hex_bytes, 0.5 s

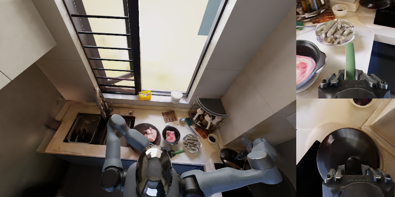R 792 1101 263, -4 100 -2, 81 4 58, 41. L 259 1115 300, 67 72 17, 24 0 -97, 28. Camera 1433, 1 76 64, 100 -2 0

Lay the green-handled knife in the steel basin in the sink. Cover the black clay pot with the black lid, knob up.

7FD7FD804800800800CDE80C8037F0800800800F5F
